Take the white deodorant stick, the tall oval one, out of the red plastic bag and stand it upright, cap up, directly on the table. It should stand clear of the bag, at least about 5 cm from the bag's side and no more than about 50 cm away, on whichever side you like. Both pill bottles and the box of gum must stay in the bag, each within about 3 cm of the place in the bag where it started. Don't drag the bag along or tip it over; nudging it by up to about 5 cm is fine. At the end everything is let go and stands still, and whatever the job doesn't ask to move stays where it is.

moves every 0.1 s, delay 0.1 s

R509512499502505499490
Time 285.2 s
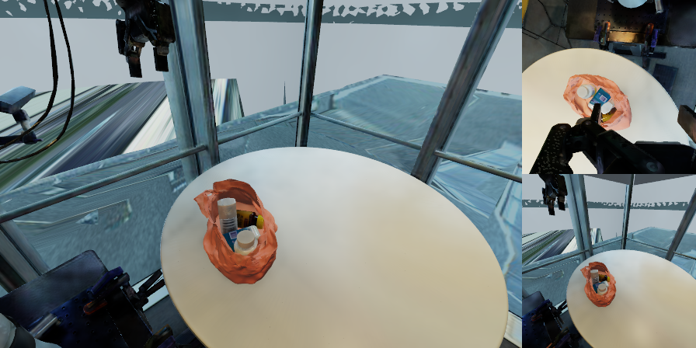C533 R448526374503595468420522556088e395465289

R518524499504510499490
R523533498506511499482
R521531498506511499490
R516524499505510498492
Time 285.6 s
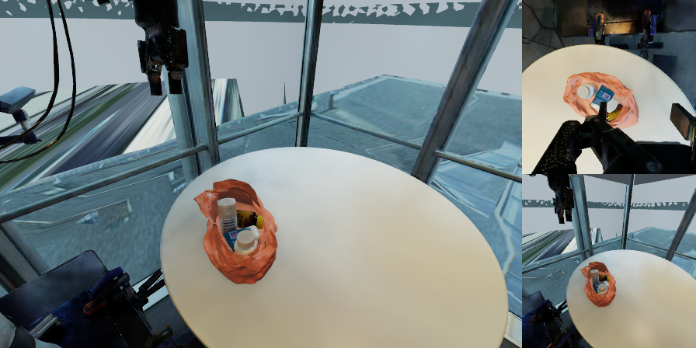C533 R455536373501596473429520567071e396465288

R517525498505510499490
R519528499506510499490
R519527498506510499492
R518527499505510498490
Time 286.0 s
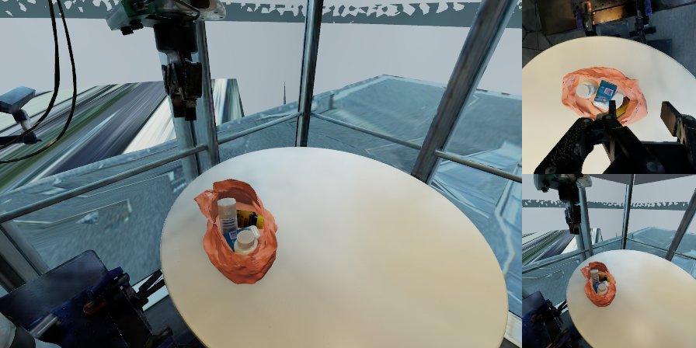C533 R463547373499598480440515579057e396465288

R517527500505511498490
R517528500505510499492
R518529499505510499500
R517529499505511499500
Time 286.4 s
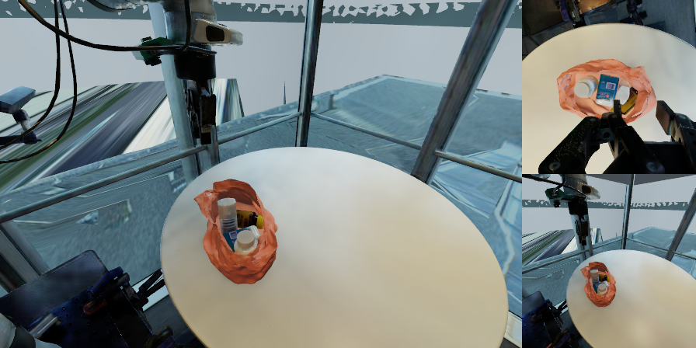C533 R470558372498599487453511588046e398465288

R515528500505509499500
R515530500505509499500
R513527500505510498500
R511526499505509499500
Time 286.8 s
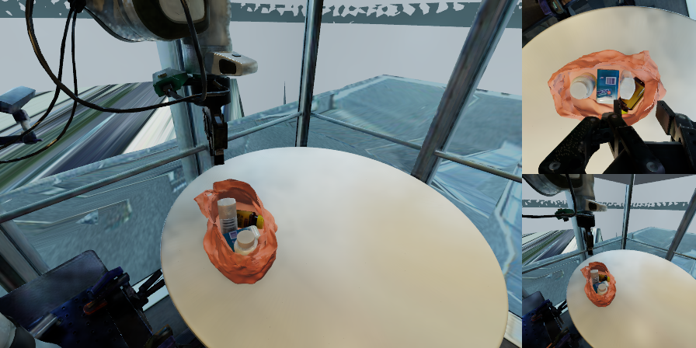C533 R476569372499600494467505594046e401465290

R507517500504506499500
R505513500502503500500
R503512501501502500500
R503514501
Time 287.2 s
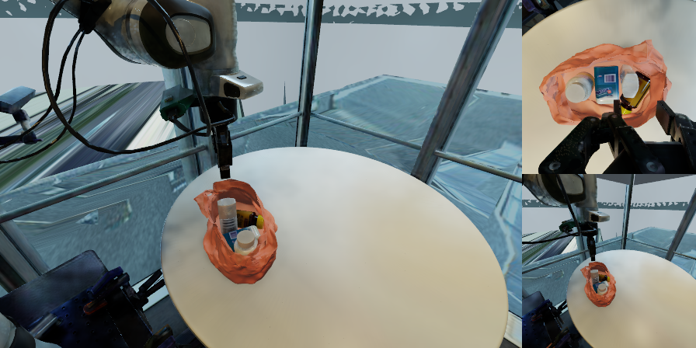C533 R479577371499600498474502597046e403465291

R503511500501502499500
R502508500
R501507500
R502507500500501500500
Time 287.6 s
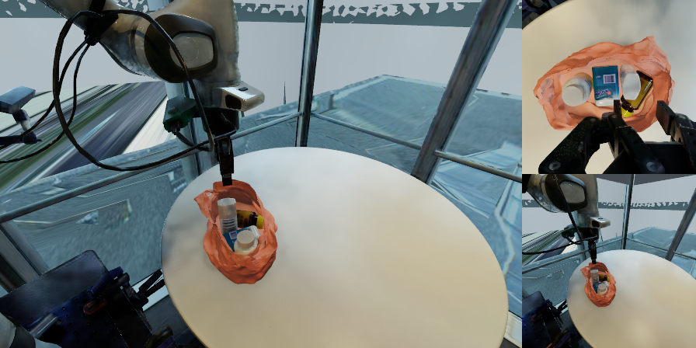C533 R480581372500600499476501597046e405465293

R503507500
R503506499501501500500
R501503499
hold
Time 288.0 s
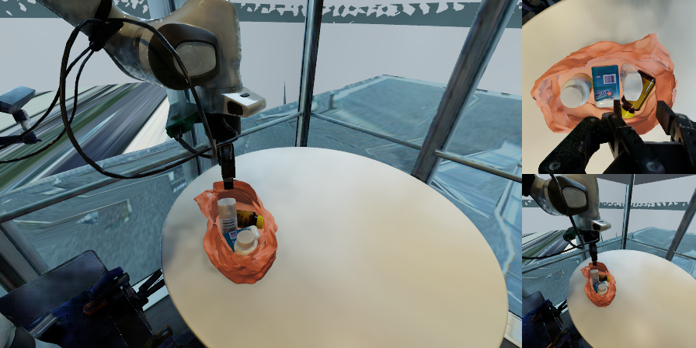C533 R481583371500600500477500597046e406465294

hold
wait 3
R497514499500501500492
R493527498500501500492
R495531500500501499495
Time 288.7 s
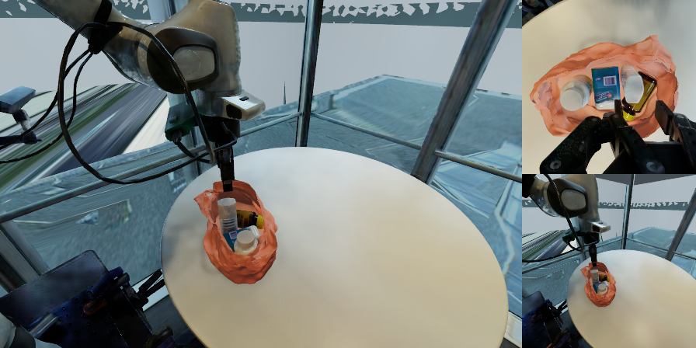C533 R480586371499600500478500598041e406465294

R500524501
R503515501
R502515500
R502512500
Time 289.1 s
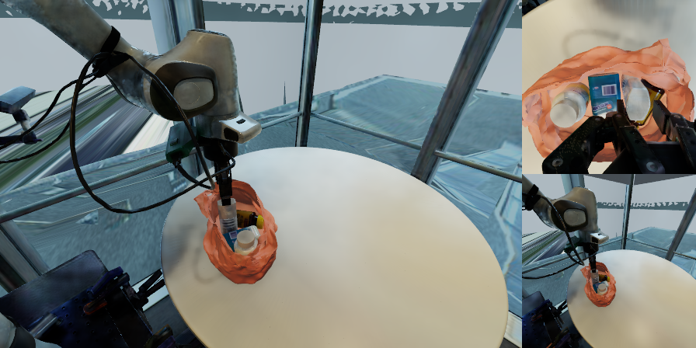C533 R479596371500600500478500598039e410466297

R501509500
R501505500
R501504500
R501502500500500500461
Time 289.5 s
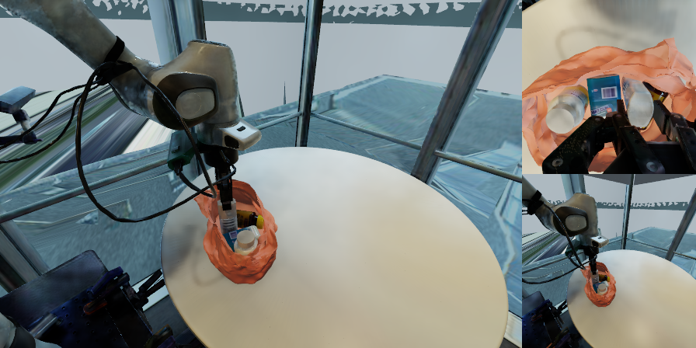C533 R479599371500600500478500598039e411466299

R501501500500500500461
R501501500500500500464
R501501500500500500470
R501501500500500500470
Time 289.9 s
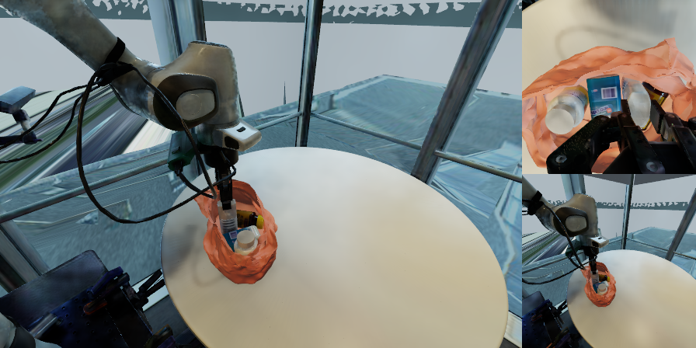C533 R479599371500600500478500598030e411466299

R501501500500500500470
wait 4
R500494500
R500488500
R500479500
R499473499
R499482499
R499493500
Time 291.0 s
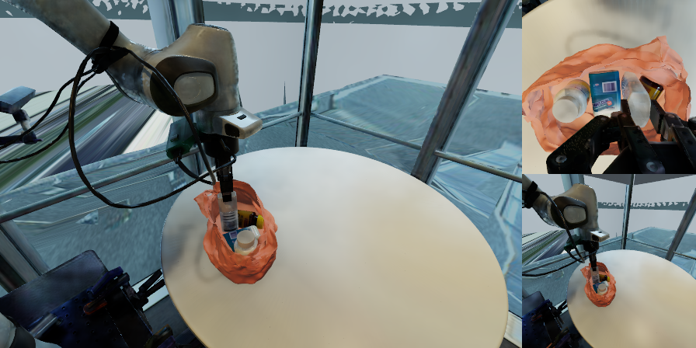C533 R479592371500600500478500598030e409466296

R499501500
hold
R499498501
R499498500
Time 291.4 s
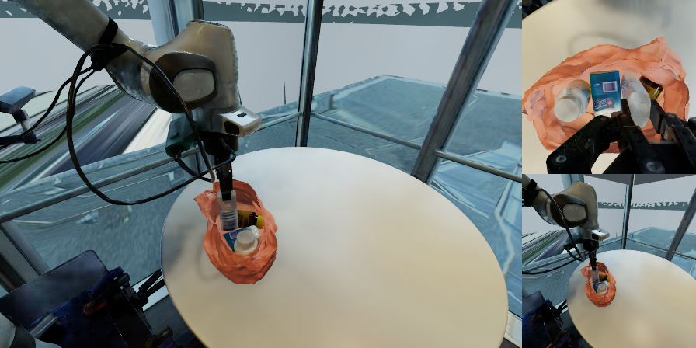C533 R479592371500600500478500598030e408466296

R499498500
hold
R500483500
R501468500
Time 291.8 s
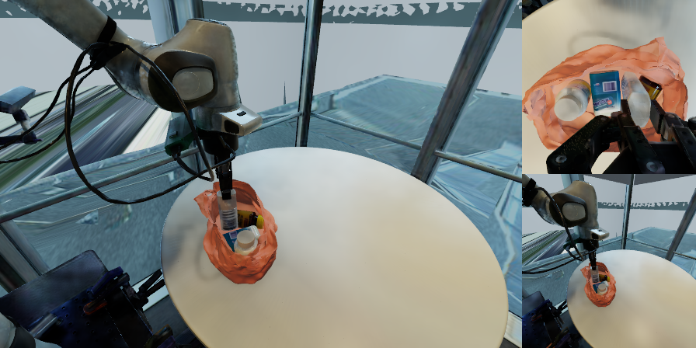C533 R479591371500600500478500598030e407466295

R501450499
R501447497
R504447499
R506447500
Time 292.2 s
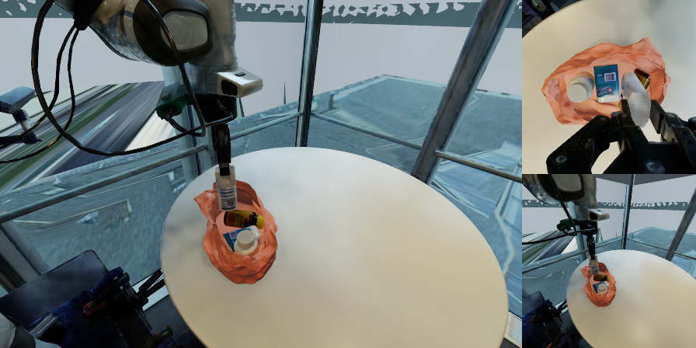C533 R480571371500600500478500598030e401465290

R520455506
R533463511
R540481514
R538493514
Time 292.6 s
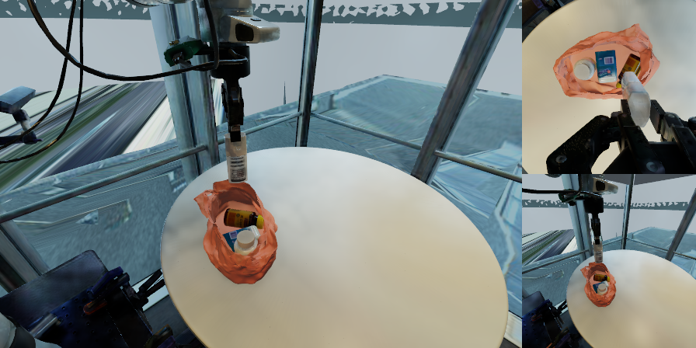C533 R489554373500600501478499598030e403465290

R533496512
R534498512
R535501512
R535505513
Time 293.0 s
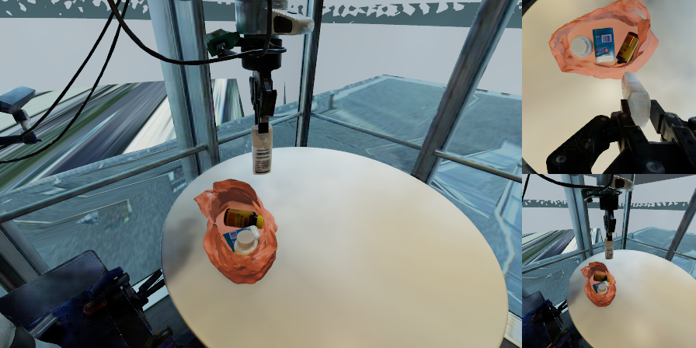C533 R502553379500600501478499598030e414467298

R534509512
R532511511
R532515511
R529520511
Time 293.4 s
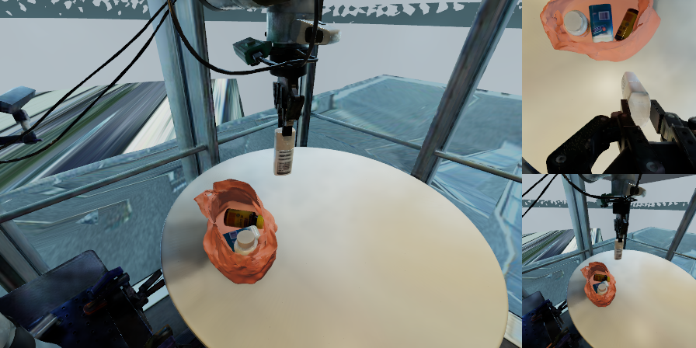C533 R515557384500600500478500598030e424471306

R525525509
R522528508
R518530506
R514532504
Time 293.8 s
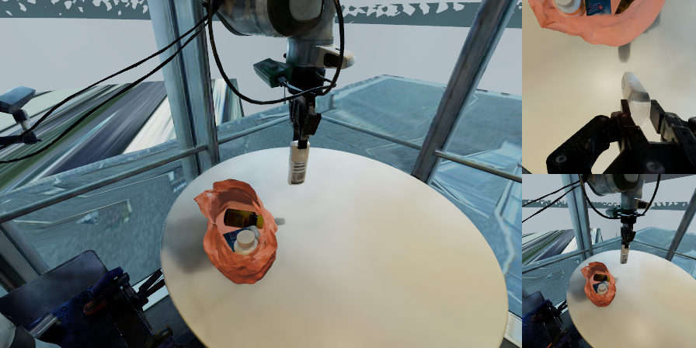C533 R525568387499600500478500598030e433476312

R510534503
R507535502
R505536501
R503534500
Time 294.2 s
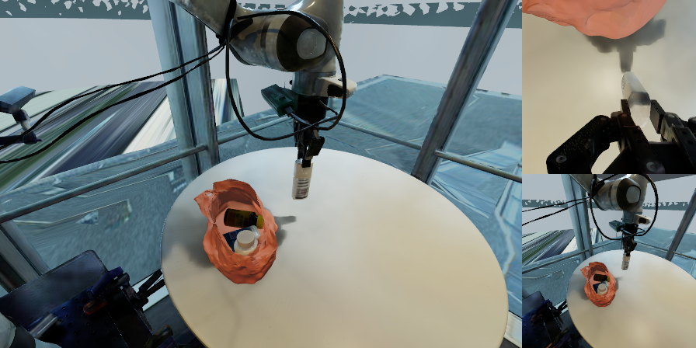C533 R528582389499600500478500598030e438480316

R503521499
R502516499
R502514499
R501518500
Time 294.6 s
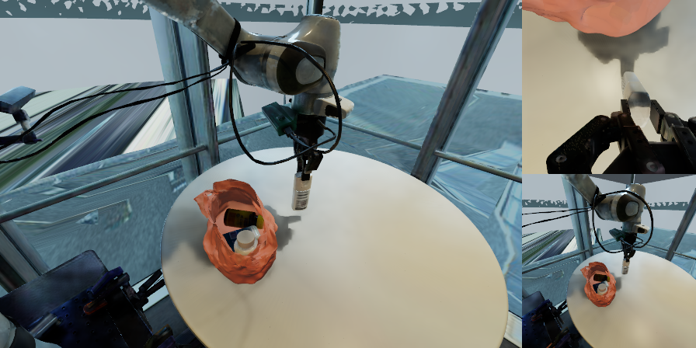C533 R528591388499600500478500598030e441482317

R502516500
R502511499
R502508499
R502506499
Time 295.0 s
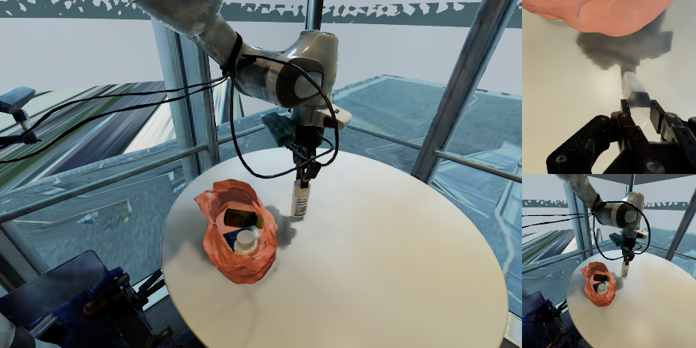C533 R528596389499600500478500598030e442484319

R501506500
R501506499
R501509500
R502509500
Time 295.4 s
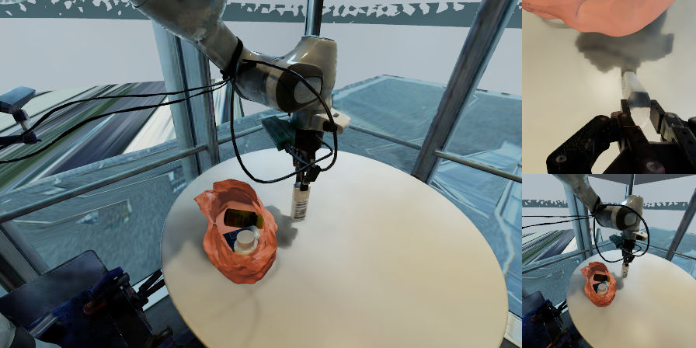C533 R528599388499600500478500598030e443484319

R502505500
R501503499
R501503499
R501503499
R501503499
R501503499
R501503499
R501503499
R501502499499500500514
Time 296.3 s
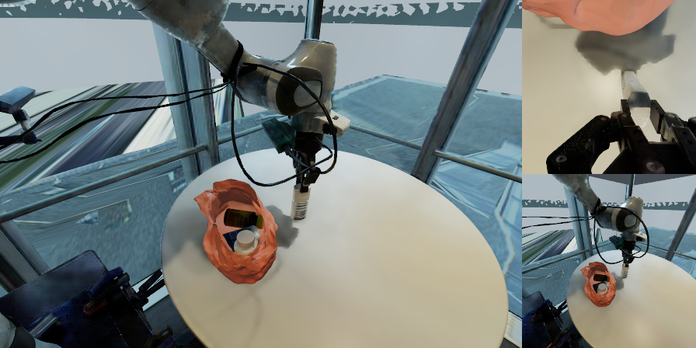C533 R528599389500600500478500598030e443485319

R501502499499500500513
R501502500500500500534
R501499501500500500528
R500490500500500500540
